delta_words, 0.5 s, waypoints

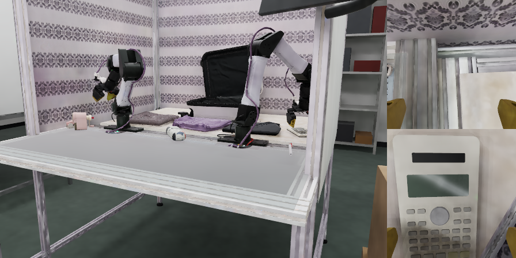R 504 269 1424, 9 95 30, 99 -10 3, 93. L -481 178 1678, -53 79 30, 49 0 87, 79. Camera 312, 0 20 98, 100 0 0

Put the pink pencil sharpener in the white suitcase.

R right 0 L left 34 down 9 near 115 tipnear 1 ccw 40 tipright 3 close 1
